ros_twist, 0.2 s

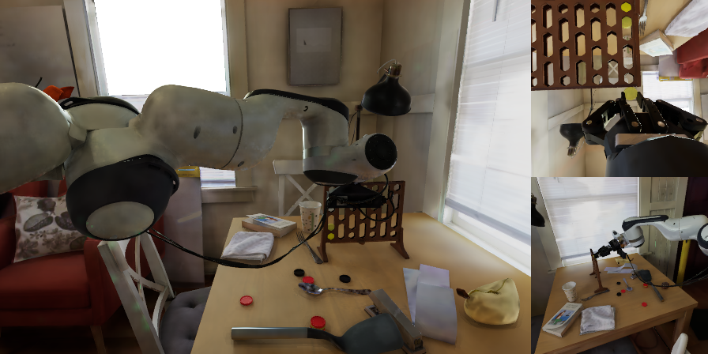R 920 -90 268, 65 67 -35, -71 70 3, 31. Camera 187 -515 458, 70 68 -22, 69 -72 -3

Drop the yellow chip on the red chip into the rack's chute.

twist: {linear: {x: 0.000, y: -0.001, z: -0.006}, angular: {x: 0.10, y: -0.11, z: 0.01}}
gripper: {position: 0.020}
